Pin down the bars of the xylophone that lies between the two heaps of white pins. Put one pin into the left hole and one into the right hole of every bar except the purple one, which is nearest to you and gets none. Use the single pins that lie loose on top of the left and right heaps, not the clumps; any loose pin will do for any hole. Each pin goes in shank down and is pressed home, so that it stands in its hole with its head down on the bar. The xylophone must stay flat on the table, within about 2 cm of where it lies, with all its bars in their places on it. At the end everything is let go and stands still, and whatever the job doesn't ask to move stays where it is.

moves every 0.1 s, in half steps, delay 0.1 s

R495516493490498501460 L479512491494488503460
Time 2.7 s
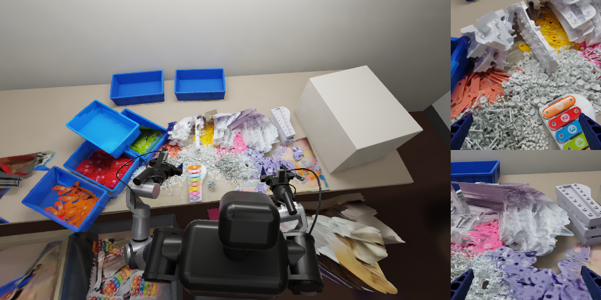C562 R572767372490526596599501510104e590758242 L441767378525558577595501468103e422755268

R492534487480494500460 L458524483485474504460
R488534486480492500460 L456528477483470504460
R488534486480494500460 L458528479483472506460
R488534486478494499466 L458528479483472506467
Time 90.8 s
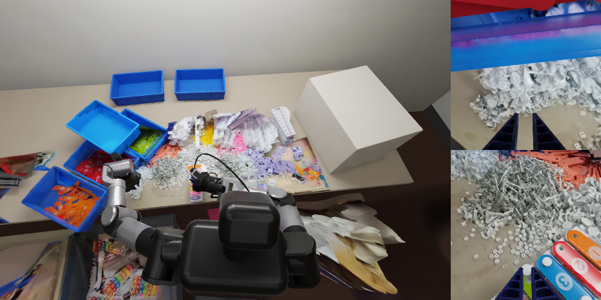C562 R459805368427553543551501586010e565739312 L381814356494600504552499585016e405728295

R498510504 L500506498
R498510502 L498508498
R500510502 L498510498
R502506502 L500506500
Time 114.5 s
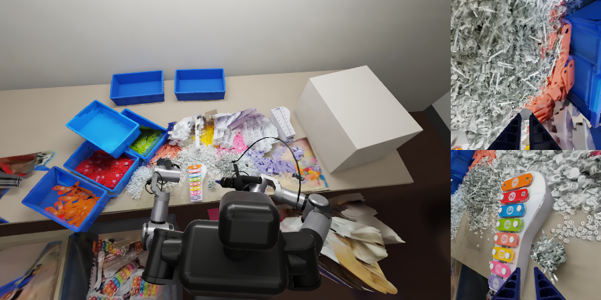C562 R499797361430560538570567523015e603734304 L425797384473582550442444560010e434757285

R538494523472522499500 L533492510499530524491
R540496523472522499500 L533494510499530524491
R538496521472524501500 L535494510499530524491
R542498523472526499500 L535496508499530524491
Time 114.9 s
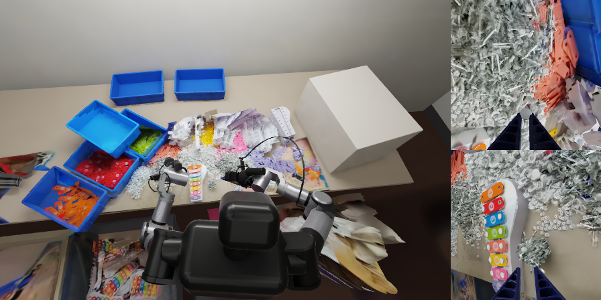C562 R507796365436569535572569495015e604731306 L432797385471578555467438571010e433757284

R540498521472526499500 L535494510501530524491
R540498523474526497500e498496504 L533496510501528526491
R540500521474526497500e496498503 L533498508499528526491
R536500518474528499500 L535496510499528526491
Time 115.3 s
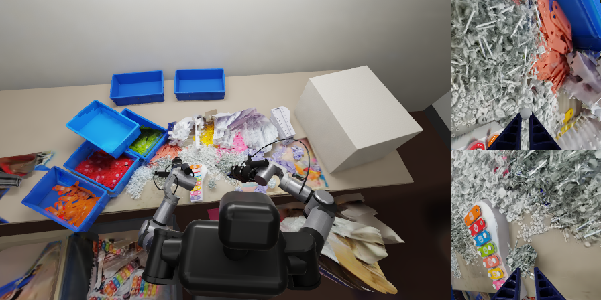C562 R515796369444577531570564467015e605728307 L440797386469574560494435576010e433757285

R538500521474528497500 L533496510499526528491
R536500520476528497500 L533498510499526528491
R536502520478530497500 L531500510499526528491
R534504516476530497500 L529500510497526528491
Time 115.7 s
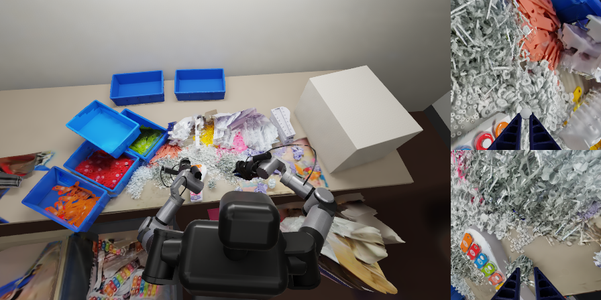C562 R523797373452583527561554441015e604726309 L447798387467568565522438576010e433756287

R534504518476530495500 L531500510497526528491
R534504518478530495500 L527500509498526530491
R534504518480530496500 L527502507498524530491
R532506516481532494500 L527502507498524530491e513500512
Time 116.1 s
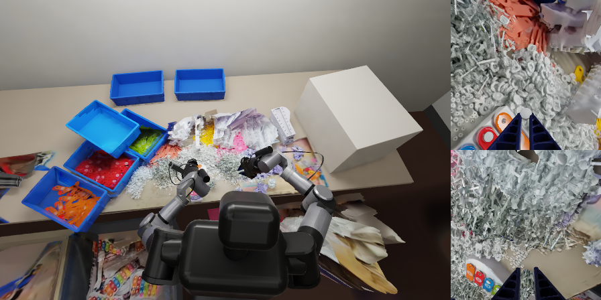C562 R531798376460589522546540421015e602724312 L454799388466563570548448571010e434755290

R530506516481532494500 L527504507496524530491
R530510516483532494500 L529506508496522530491
R529510514483532494500 L527502509498522530491
R527512511483532492500 L527506507496522530491
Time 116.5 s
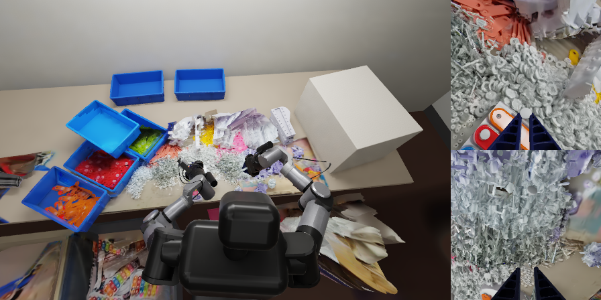C562 R538800379469594518526526407015e599723315 L460800389465558574569462562010e436755293

R527512513483534492500 L525506507496522532491
R529514514485532492500 L527508507496520532491
R531514514485532490500 L527510507496520532491
R529518512487532490500e471508509 L527512509496518530491
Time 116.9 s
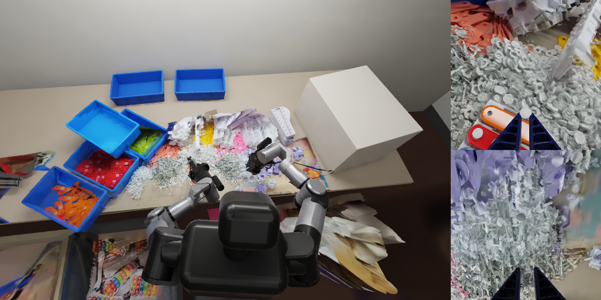C562 R544803381479597512503513401015e594722317 L465803390464552577584482551010e440755296

R525520513491526493500e473510507 L523514509497514524491
R513516506494516497500 L515508506500510514491
R512512503496510498500 L509508505501506510491
R508514503496508498500 L509510505499504508491
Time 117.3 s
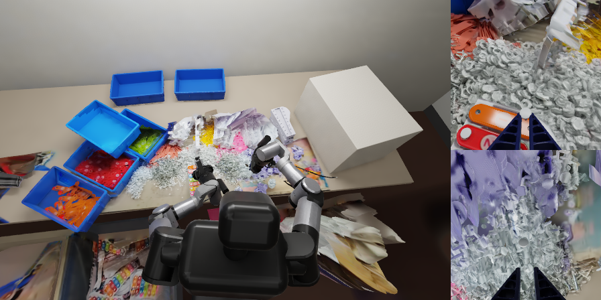C562 R548806383485598509488508401015e590722319 L469806391464549579590496544010e444755298

R508514503496508498500 L509508505499504506491
R506512503 L505504507502504504491
R504512502 L503506504
R504512502 L503506504
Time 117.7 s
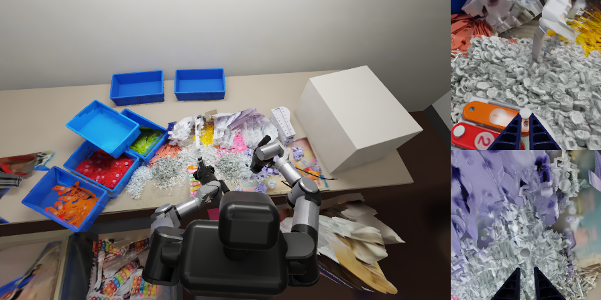C562 R549808384486599508484506402015e588723319 L471808391464548580591499542010e446755299

R502512500 L503506504
R502512500 L502506504
R500510498 L502502504
R500506498 L500498504
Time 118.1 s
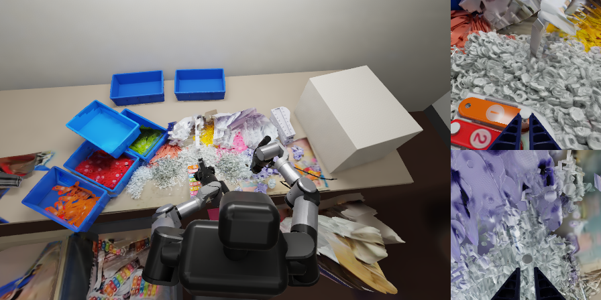C562 R550810384487599508484506402015e586723319 L471810391464548580591499542010e447755298

L501496506
L499496506
L500496504
L500496504
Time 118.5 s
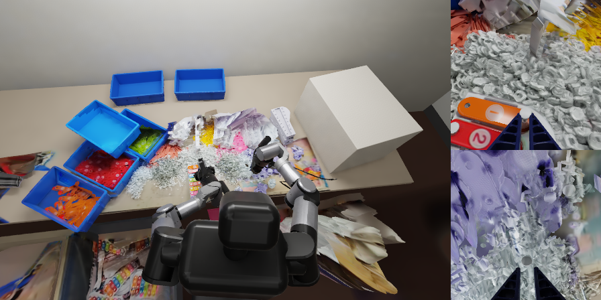C562 R550811384487599508484506402015e586724319 L471810391464548580591499541010e447755298

L500496504
L500496502
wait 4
R498504500 L498502498
R498508502 L498502498
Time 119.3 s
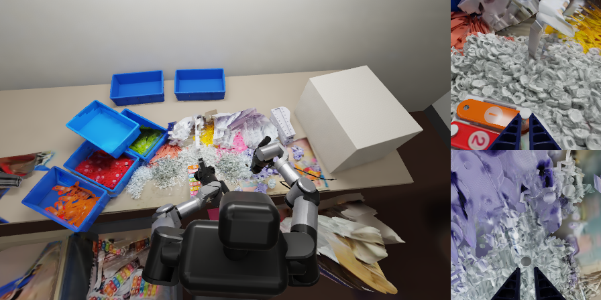C562 R550811384486599508484506402015e586724319 L471810392464547580591499541010e447755299

R500508502 L498502496
R500508502 L498502496
R498508502 L498504496
R498506502 L498502496
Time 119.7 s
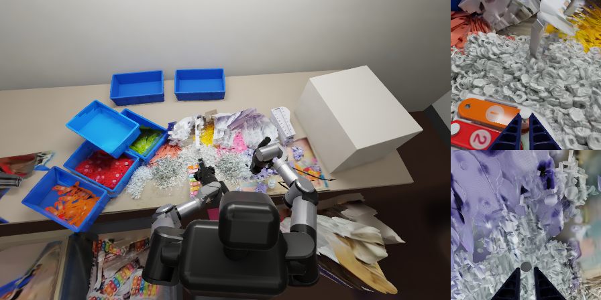C562 R550813384487599508484506402015e585724319 L471810391464547580591499541010e446755298

R500506502 L498506498
R498508502 L498510500
R498504502500500500484 L498512502
R500500502500500500484 L502512500
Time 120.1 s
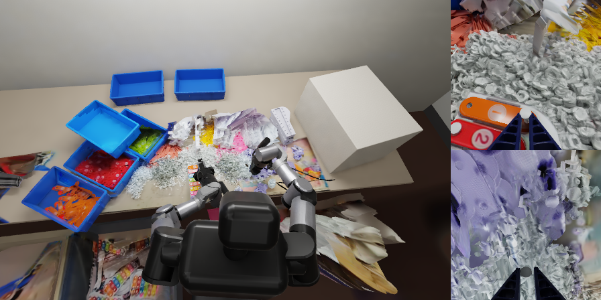C562 R549815384487599508484506401012e583725320 L471811391464547580591499541010e446755298

R500498502500500500491 L502512500
R500498502500500500491 L502514498e503496508
R500500500500500500491 L500500500500500500491
L500500500
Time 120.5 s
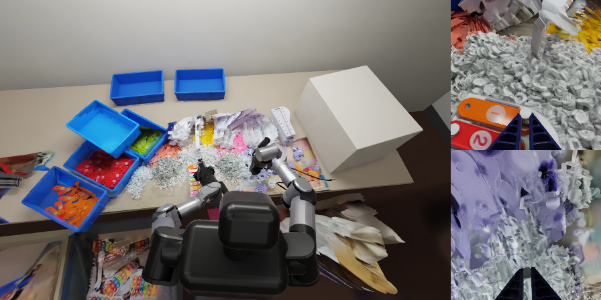C562 R550815385487599508484506401010e583725320 L471811392464546581591499541010e447755299

hold
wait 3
L504502497
L507502493
L507506493
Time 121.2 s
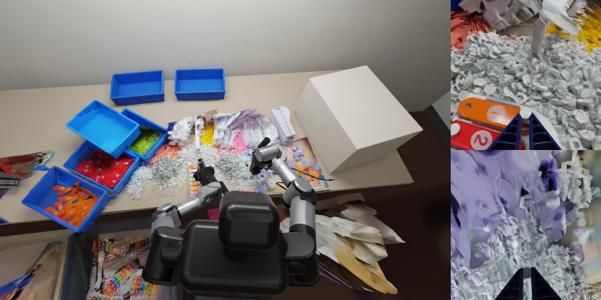C562 R549815385487599508484506401010e583725320 L471811392464546581591499542010e447754299

L502508496
L500508500
L500508502
L502504500
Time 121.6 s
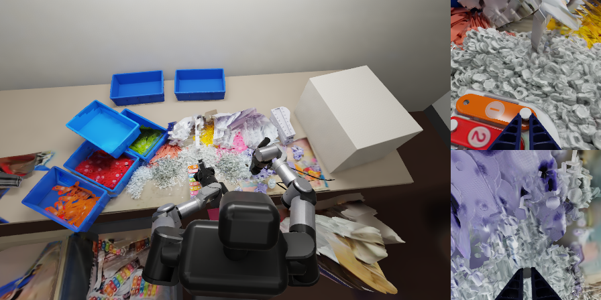C562 R549815385487599508484506401010e583725320 L471813391464546581591499541010e447755299

hold
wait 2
R498488500 L502502500502500498514
R498478500 L500502500500500498506
R490468501502494500491 L500490500
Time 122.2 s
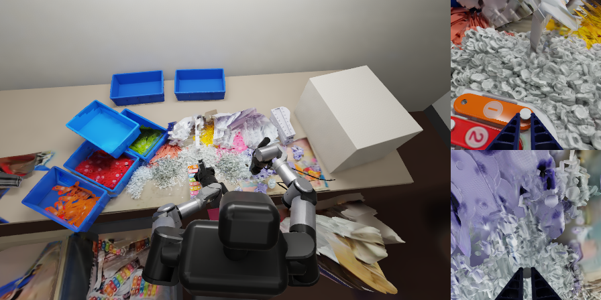C562 R549814384487599508483505402010e584724320 L471813392464546581591498541015e447755299

R479460504504488502491 L498478502
R473462505508482503491 L497482506502500500491
R471468503510476503491 L497492506502500500491
R472476501512472503491 L498504504
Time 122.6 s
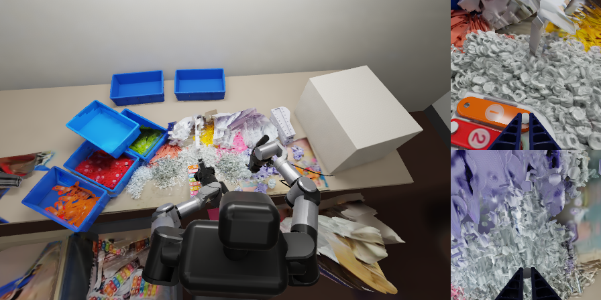C562 R545807385484598510493509401010e587723320 L471811391464547581591499541007e447754299

R474480501511474505491 L498514504
R476484501509474505491 L500510502
R476486501510474503491 L502504500
R475486503512476503491 L498488498
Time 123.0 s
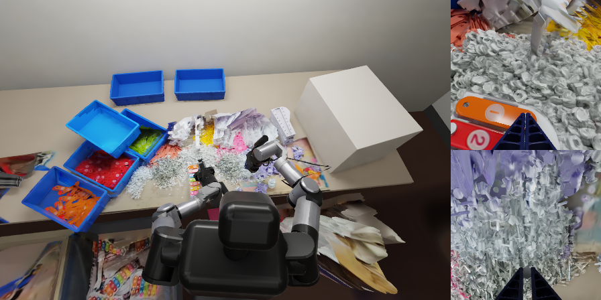C562 R540803385479597514513516402010e589722319 L471812392464546581591499541003e447755299

R476488501514476504491 L493472495
R476490501512476503491 L475458491502492486513
R476490501512474501491 L465456486503486472513
R472488501514476502491 L463464486504482468507
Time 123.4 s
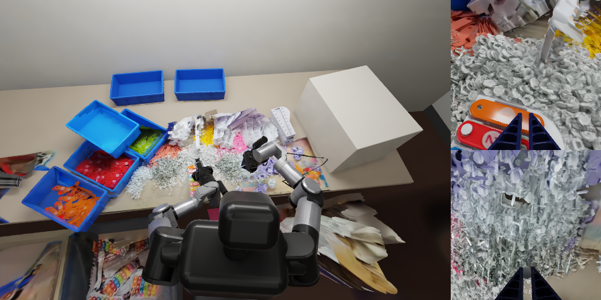C562 R535801385474595518530525408010e590723319 L468807390464549580589493544012e442754298

R472490501514476502491 L466474484504482466500
R474494501514474502491 L465480486504480466500
R474492501514476502491 L465482486504480468500
R472492499514476502491 L467484488504480468500
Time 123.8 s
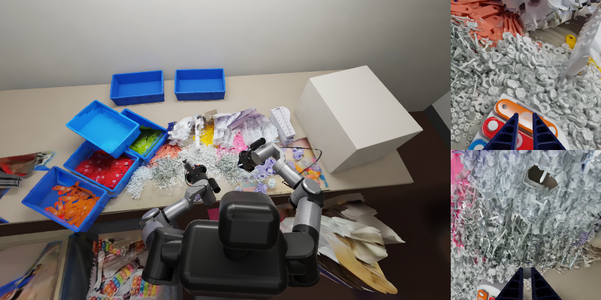C562 R530799385469592522546535418010e591723318 L461802386466556576578471556016e433754293

R472494501514476500491e492512497 L465486488502478468500
R472496501514476500491e490512497 L465486486502478468500
R466492500514476502491 L463486486504478470500
R469492502514478500491 L461488485503476472500
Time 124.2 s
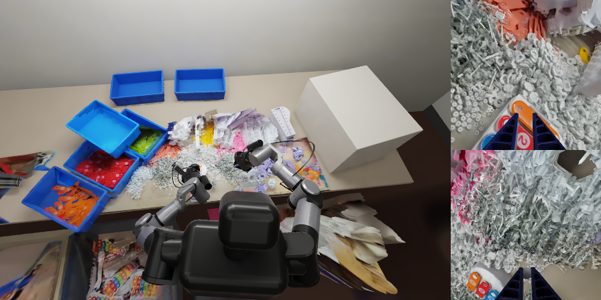C562 R524798385465590526559543432010e590725317 L454800383469563571559455567016e428754287

R468494500516476500491 L461488485502476470500
R468494500516476500491 L459488485502474470500
R468498500516478498491 L458488485503474472500
R468498500516478498491 L458490483501474474500
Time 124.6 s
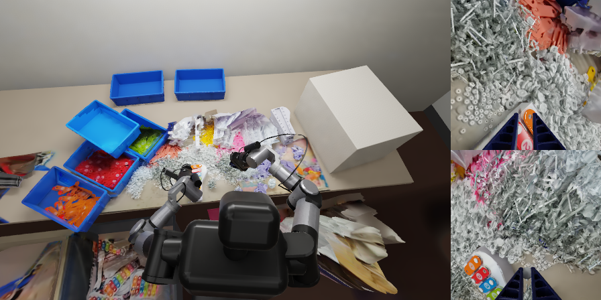C562 R517797385460587530570550448010e589726317 L447799379471570566535444575016e425754282

R468496498516476498491 L456490483501474474500
R470498500518478498491 L456490483501472474500
R466498500518478498491 L454492482501472474500
R466500498516478498491 L454494482501472474500
